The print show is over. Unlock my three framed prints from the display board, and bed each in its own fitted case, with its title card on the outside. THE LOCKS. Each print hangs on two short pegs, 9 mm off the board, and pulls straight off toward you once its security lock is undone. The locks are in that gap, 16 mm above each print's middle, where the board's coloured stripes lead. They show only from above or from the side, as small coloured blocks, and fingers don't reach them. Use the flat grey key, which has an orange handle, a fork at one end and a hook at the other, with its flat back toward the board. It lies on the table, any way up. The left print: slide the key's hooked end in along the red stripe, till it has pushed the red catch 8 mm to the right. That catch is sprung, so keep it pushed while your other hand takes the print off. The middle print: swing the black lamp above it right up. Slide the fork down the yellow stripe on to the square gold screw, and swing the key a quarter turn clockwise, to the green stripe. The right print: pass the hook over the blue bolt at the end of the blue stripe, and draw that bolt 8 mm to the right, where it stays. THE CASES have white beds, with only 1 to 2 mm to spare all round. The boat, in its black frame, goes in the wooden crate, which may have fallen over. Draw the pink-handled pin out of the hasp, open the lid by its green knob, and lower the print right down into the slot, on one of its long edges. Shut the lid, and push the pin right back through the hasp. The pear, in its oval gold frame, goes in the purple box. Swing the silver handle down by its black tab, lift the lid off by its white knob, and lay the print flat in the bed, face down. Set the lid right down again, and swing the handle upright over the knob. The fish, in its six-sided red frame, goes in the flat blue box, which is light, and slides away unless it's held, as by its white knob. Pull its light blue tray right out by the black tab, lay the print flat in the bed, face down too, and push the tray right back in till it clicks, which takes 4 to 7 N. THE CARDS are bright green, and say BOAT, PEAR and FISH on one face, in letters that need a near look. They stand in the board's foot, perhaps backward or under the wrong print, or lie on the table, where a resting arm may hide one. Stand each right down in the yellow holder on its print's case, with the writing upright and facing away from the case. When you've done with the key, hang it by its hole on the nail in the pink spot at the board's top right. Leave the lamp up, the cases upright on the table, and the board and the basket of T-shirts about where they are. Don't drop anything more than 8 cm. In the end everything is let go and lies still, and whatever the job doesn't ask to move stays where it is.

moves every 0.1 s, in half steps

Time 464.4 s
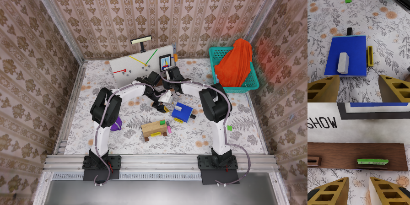C561 R516724412472571564593505535024 L520713360574562473459509409047

R532494532508514492500
R533492530508514492500
R533494530508512492500
R533494530508512492500
R528494526508512492500
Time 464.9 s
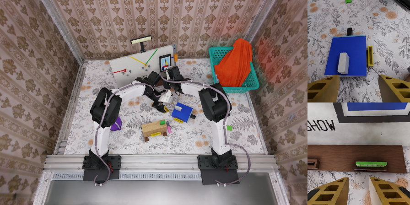C561 R517724413473571566594504534024 L520713360574562473459509409047

R524494519505510493500
R518496513504506495500
R510498507
R504502500
